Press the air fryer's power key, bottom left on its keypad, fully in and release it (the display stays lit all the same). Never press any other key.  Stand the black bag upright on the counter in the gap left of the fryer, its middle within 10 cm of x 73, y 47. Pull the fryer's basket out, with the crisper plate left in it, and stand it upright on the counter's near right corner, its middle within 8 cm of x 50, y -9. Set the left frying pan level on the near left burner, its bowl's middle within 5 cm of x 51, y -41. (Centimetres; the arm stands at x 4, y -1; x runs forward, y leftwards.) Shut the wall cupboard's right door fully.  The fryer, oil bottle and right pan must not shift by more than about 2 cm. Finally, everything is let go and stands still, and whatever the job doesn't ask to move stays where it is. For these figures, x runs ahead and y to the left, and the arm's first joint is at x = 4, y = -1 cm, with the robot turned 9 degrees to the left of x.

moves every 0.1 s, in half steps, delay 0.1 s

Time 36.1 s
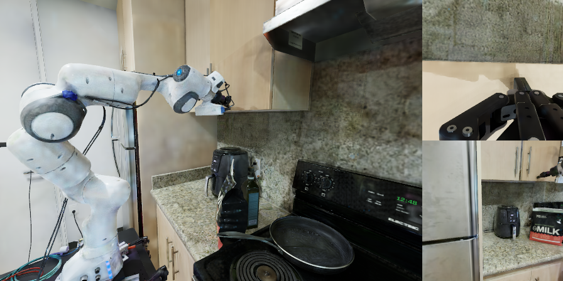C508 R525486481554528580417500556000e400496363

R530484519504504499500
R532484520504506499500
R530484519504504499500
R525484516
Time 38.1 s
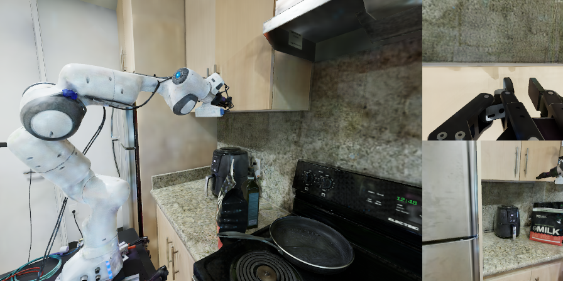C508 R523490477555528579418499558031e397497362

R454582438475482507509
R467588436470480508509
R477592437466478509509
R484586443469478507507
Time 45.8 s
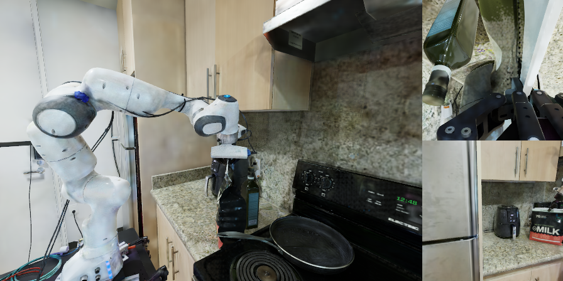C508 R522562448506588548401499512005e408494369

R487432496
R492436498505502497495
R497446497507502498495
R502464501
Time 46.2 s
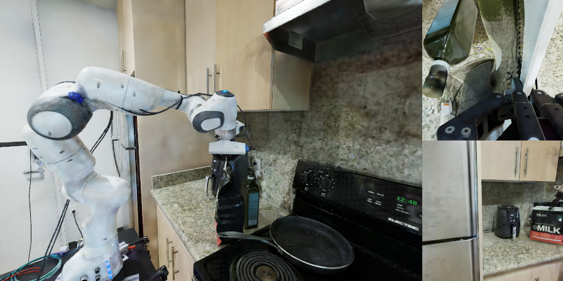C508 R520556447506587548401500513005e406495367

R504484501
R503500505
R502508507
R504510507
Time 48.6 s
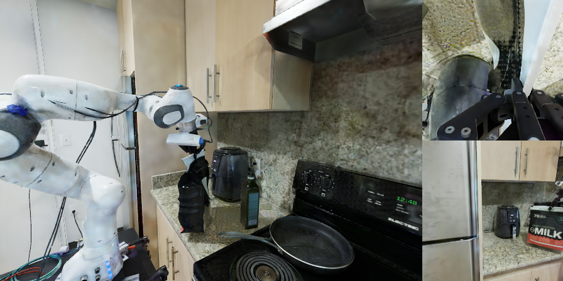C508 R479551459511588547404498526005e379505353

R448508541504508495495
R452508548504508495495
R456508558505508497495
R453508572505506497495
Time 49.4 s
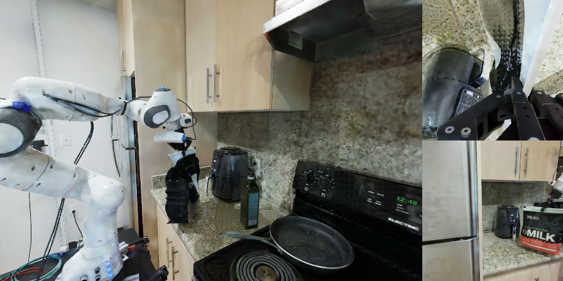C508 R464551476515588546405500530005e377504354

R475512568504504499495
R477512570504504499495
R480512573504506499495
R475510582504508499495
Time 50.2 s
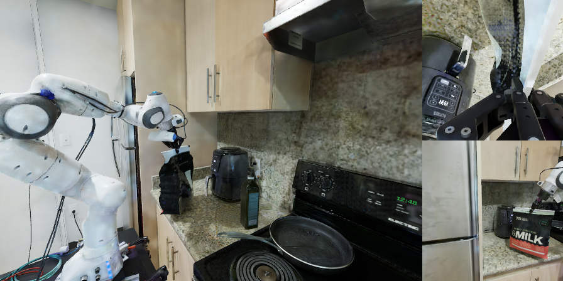C508 R452552495517587546406500534005e380498362

R505500575502510499495
R509502580502512499495
R514504586504514501495
R515504594504516501495
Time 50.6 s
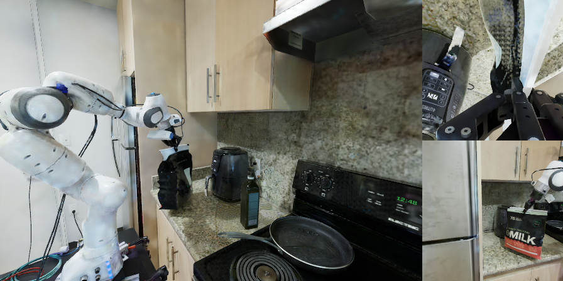C508 R448552506519587545408500538005e382494370

R521504575502514501495
R530506580502516499495
R538506582501520498495
R544506590501524496495
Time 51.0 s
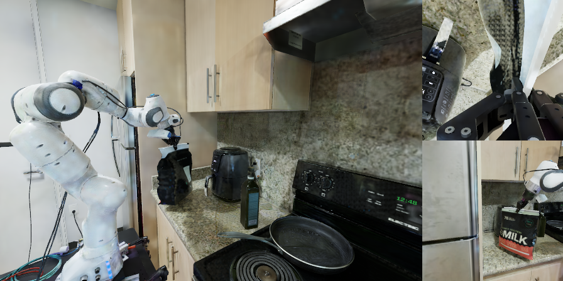C508 R445552520521587545411498545005e385490381

R548506571499520496495
R557506574500520494495
R564506578500524494495
R568506587500526494495
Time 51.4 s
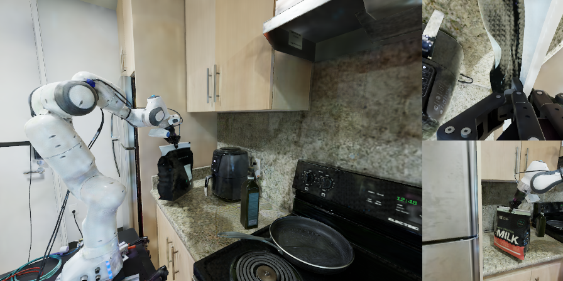C508 R445552531525587543415498553005e387487392

R565506570500522494495
R570508573499522496495
R576508575499524496495
R579508584499526496495
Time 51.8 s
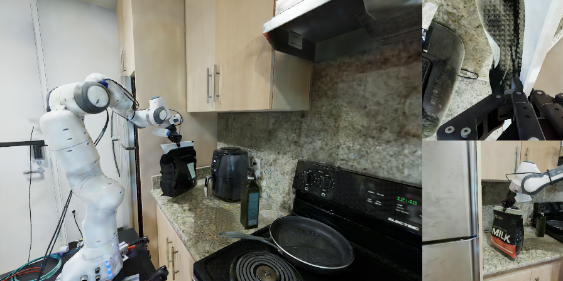C508 R448551542529586541421498561005e391486402

R573510564497520495495
R577514563497520497495
R584516563495524496495
R590516569493526496495
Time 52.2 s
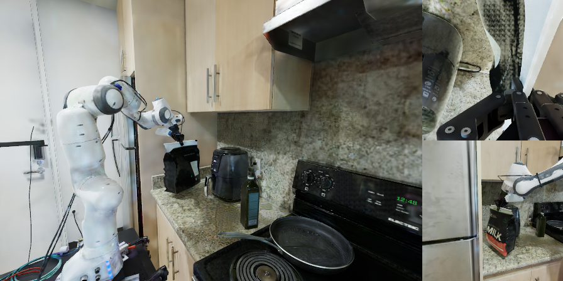C508 R451552553533586540427497568005e397487413

R583514552493520496495
R592516555492520498495
R600518555492522498495
R607518561492524498495
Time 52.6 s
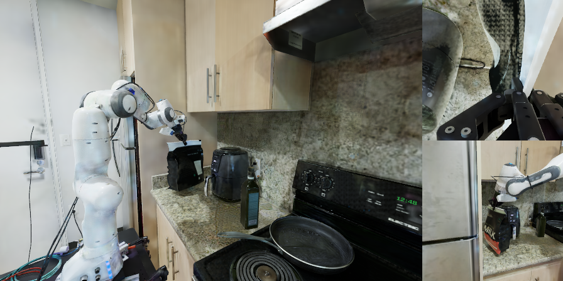C508 R457552565536586535435496576005e405490425

R594518549493520496495
R595522552493518496495
R597524554493520496495
R601526560492522498495
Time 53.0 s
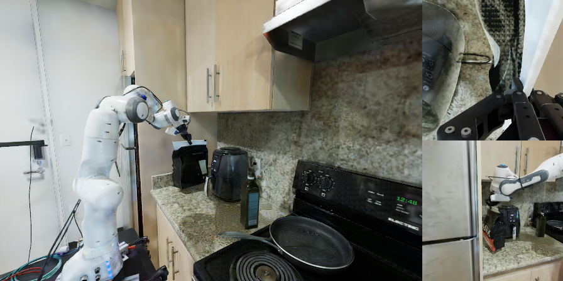C508 R465553574539586532442496582005e412496436

R591524544491518495495
R595526545491518495495
R596528543491516495495
R594528541491516495495
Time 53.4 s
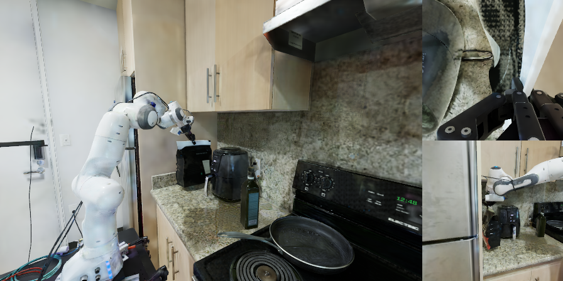C508 R471554581540587529448495586005e417502444

R585526530492512493495
R576536519492510493495
R567542506490506493495
R561546498490506493495
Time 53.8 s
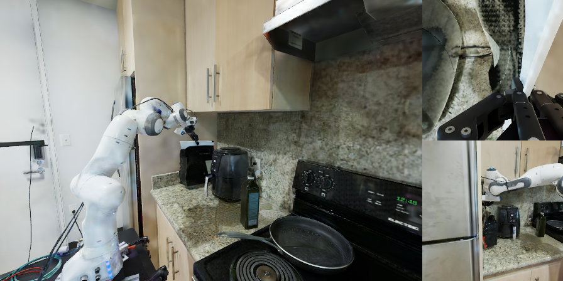C508 R476557587540587528452494588005e420508452

R557544490490504493495
R555538483490504493495
R556534475490502491495
R557532471490502491495
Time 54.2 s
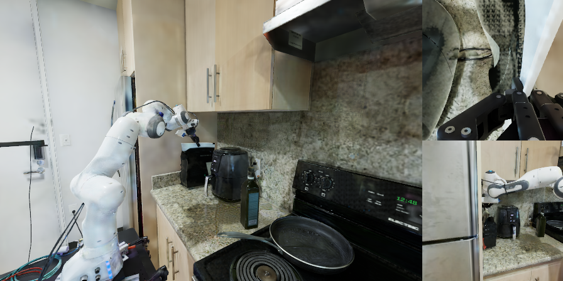C508 R477560588540588527453494588005e421510454

R555532469490502491495
R553534468490500491495
R551534469490500491495
R549534469492500491495
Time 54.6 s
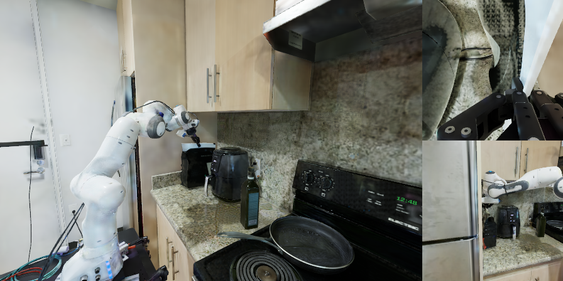C508 R478560588541587526454495589005e421510454

R548534471492500491495
R548534471492500491495
R548534471492500491495
R548534471492500491495
R542532473492500493495
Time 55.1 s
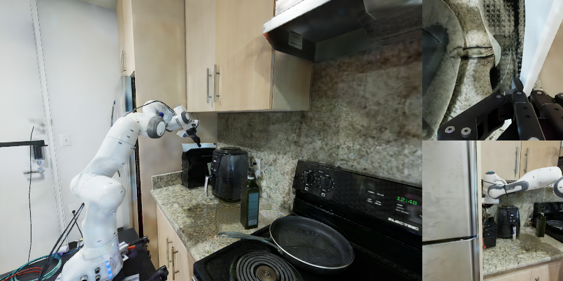C508 R481562587543587525454497589005e422510454

R528526477493498496495
R512522481494498500495
R500516487495498503495
R492514491495498503495
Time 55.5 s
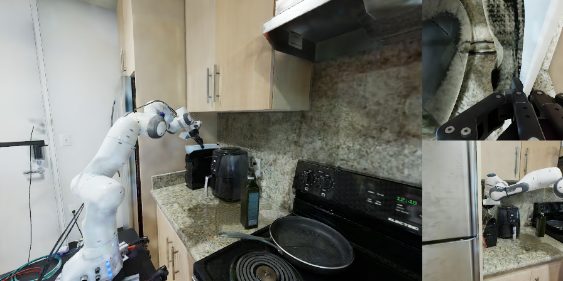C508 R485563585545586524454499589005e423510453

R492514493
R492514493
R492514493
R491514495
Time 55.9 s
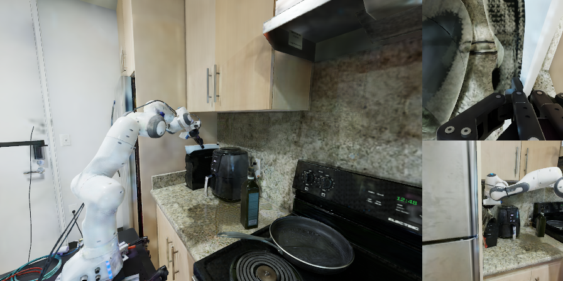C508 R485563584545586524454499589005e422510453

R491514495
R492514498
R492514498
R492514498497500503521
R492514498497500503521
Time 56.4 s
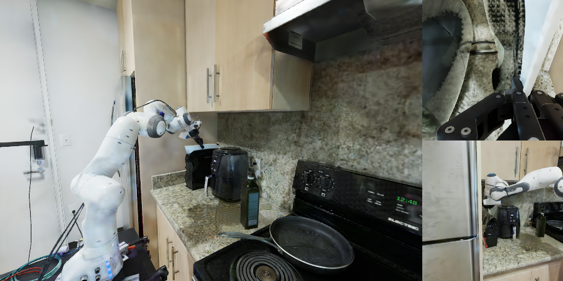C508 R485563584545586524453500588006e422510453

R492514498497500503520
R497502503499502502511
R500490506
R502486509
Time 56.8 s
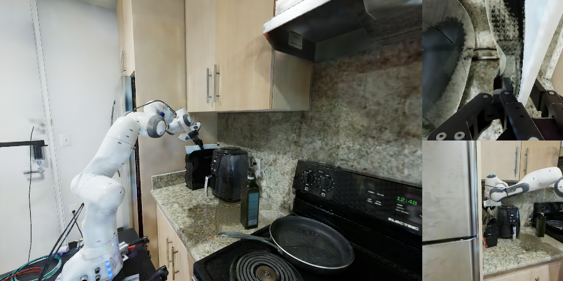C508 R484566583543587522453501588026e422510453

R503486509
R504488507
R502494507
R503498505
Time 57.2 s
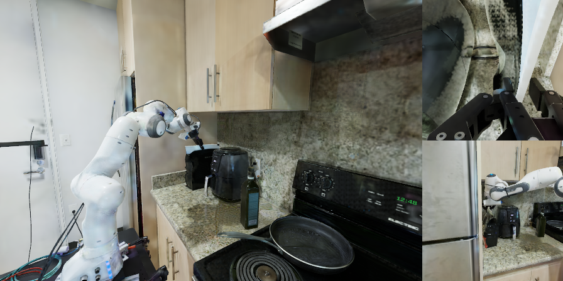C508 R484564583544587522454501589026e422510453

R503502505
R492484500502500501508
R483464495502500501508
R466428479502500501522
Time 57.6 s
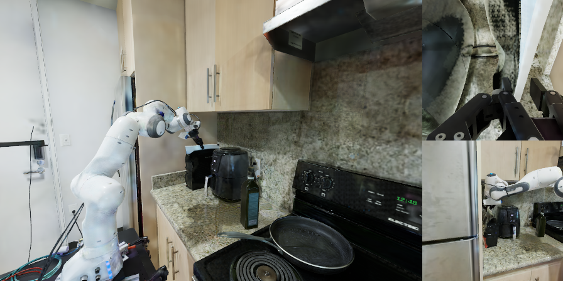C508 R483563584544587523454500589035e421509452

R455398463500500500516
R465412435501498498530
R481438411499496496520
R497472391499496496516
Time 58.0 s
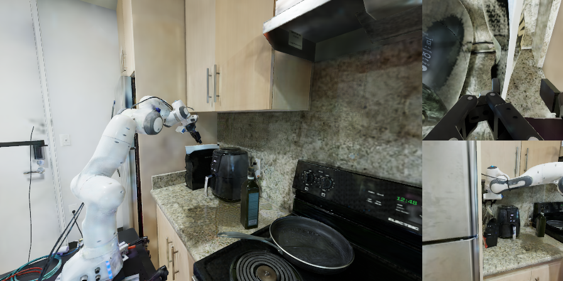C508 R478548578544587524454499589062e418503446

R503498405497496497509
R510510405499494496513
R510516403502494494513
R513520393504492495511
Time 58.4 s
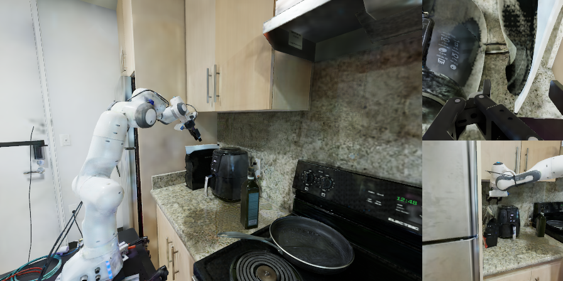C508 R479547568544587523454500589079e415497437

R509516409504494495500
R510524405504494495507
R510534403504494493507
R514544398504494493506
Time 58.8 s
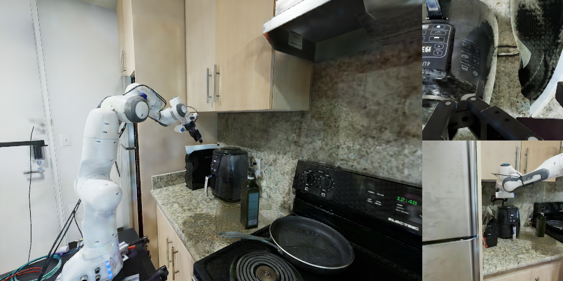C508 R481550557545586524453500588087e411492428

R511538414504494495500
R510548417504494495500
R509556421506494495500
R512568418506494493500
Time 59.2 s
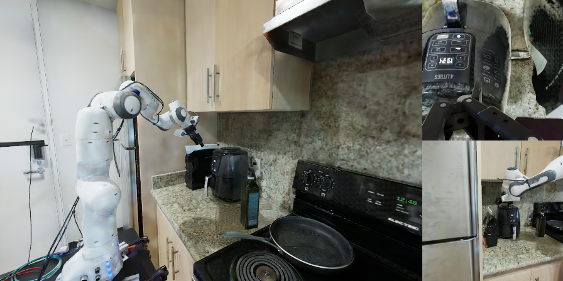C508 R484556547546585524453500588087e407489422

R510556432504496495500
R511558430504496493500
R511558430504494493500
R514562427505494491500
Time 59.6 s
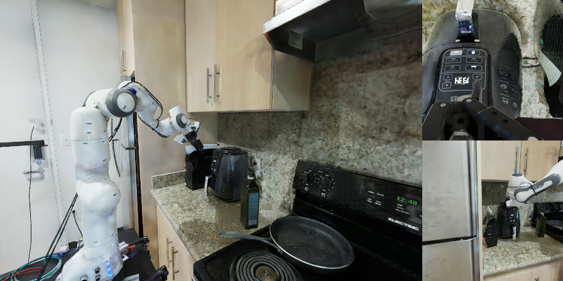C508 R486566538546585525453499588087e405488417

R511552434505494491500
R510546440505496491500
R507538448505496491500
R506534454505496491500
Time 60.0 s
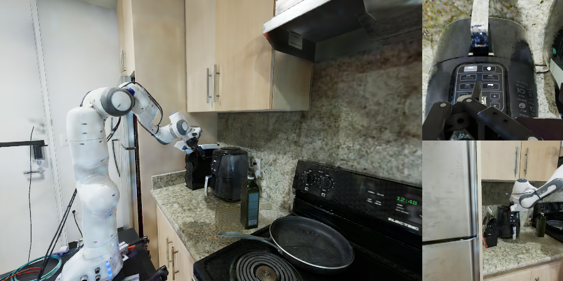C508 R488573532546585526452500588087e404488415

R503530457505498491500
R501524463504498493500
R500518466504498493500
R500514471506498493500
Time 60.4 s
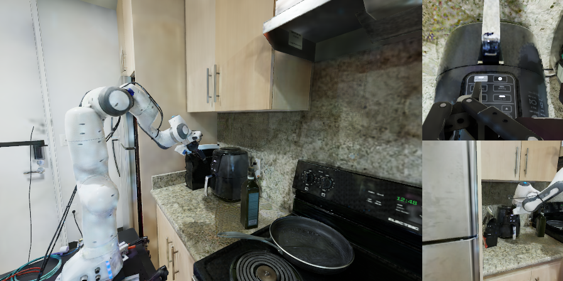C508 R489578528547584526452501588087e404487414

R500514473506498493500
R500516473506498493500
R498516472506498495500
R497510476506498495500
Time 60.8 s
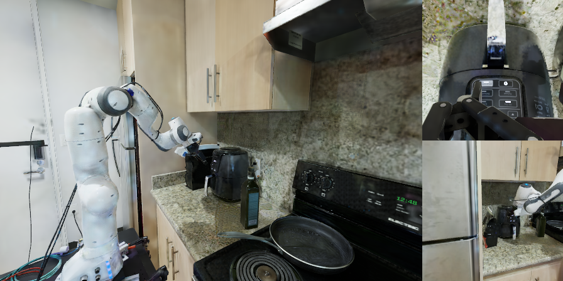C508 R490580526548584526452500588087e404487414

R496506480504496495500
R494500484504496495500
R494500486504496495500
R496500486504496495500
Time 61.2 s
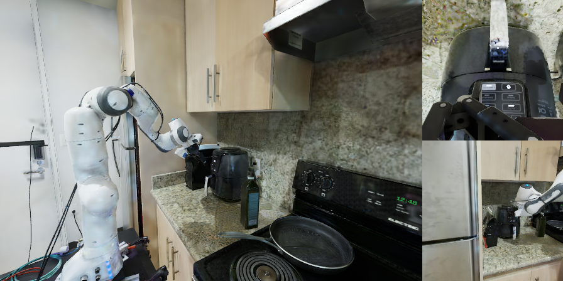C508 R490580525548584526452500588087e403487413

R496500486504496495500
R496500486504498495500
R497500489
R497500495
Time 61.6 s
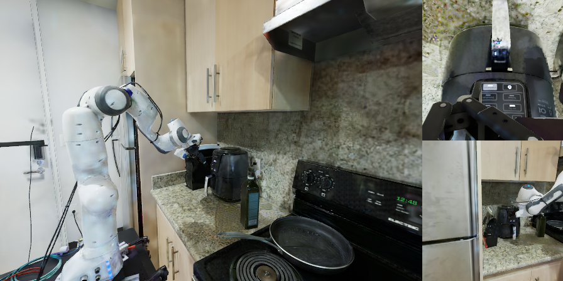C508 R490581524549583528450500587087e403487412

R498498499
hold
hold
R501500504
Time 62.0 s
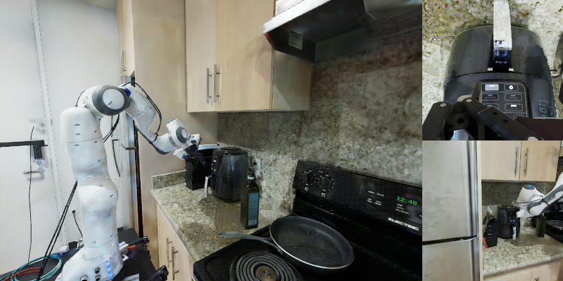C508 R489580523550582528451500587087e402487412

R501502504
R501502504
R501502504
R501502504
R501502504
R501502504
R501502504
R501502504
R501502504
R501502502
R503500503
R503500503
R503498503
hold
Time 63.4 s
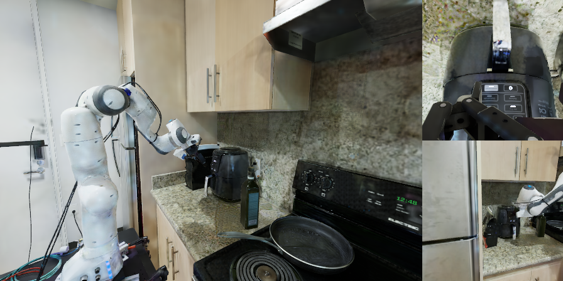C508 R489580523550582528451500587087e402487412

hold
hold
hold
hold
R510514503500500500460
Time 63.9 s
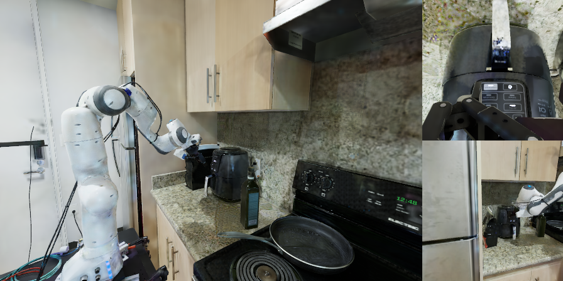C508 R490580524550582528451500587087e403487412

R518528510500500500460
R526542516500500500460
R530550524502500501460
R532546526501500502460
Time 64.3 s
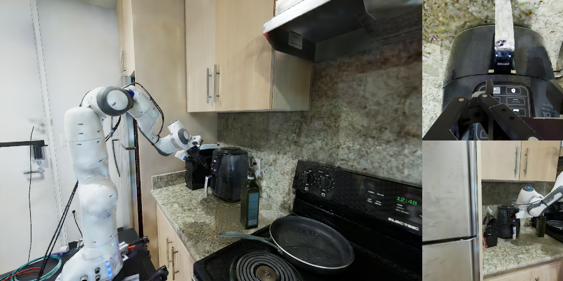C508 R493586525550582527451501587048e407488415

R531536528501500502460
R530520526502498501460
R526510525502498499468
R523504520502498499478
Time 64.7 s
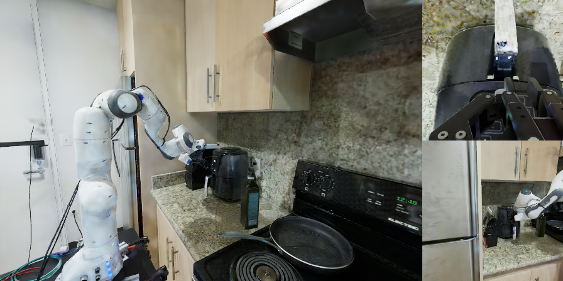C508 R497590527549583527451501587012e411489419

R522504517502500501488
R520502516
R519502514
R517502513
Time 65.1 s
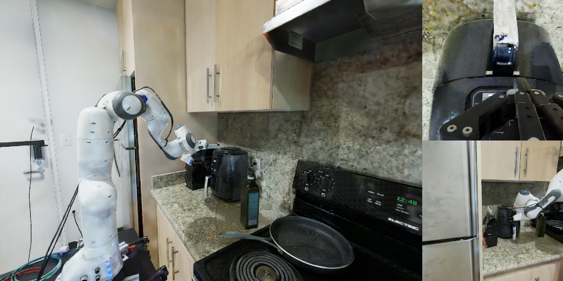C508 R500590529549582528451500587000e414490421

R517500511
R517500511
R518500510
R518500510
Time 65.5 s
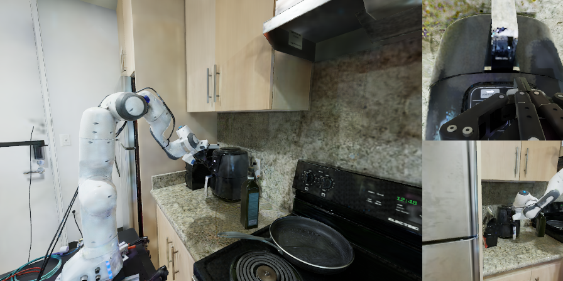C508 R502590531549582528451499587000e415491422

R522500511
R522500511
R522500511
R522500511
R522500511
R522500511
R522500511
R522500511
R522500511
R506500502
R488500492
R475500484
R461500476
R466506469499498502540
R474510463499498504540
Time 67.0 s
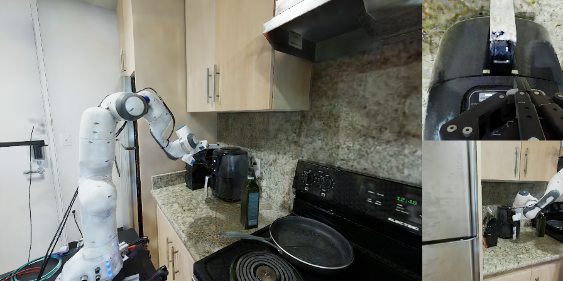C508 R499592530549583528451500587008e415491422

R483514459496496505540
R489516459496496507540
R496524463495494511540
R499530468493494515540
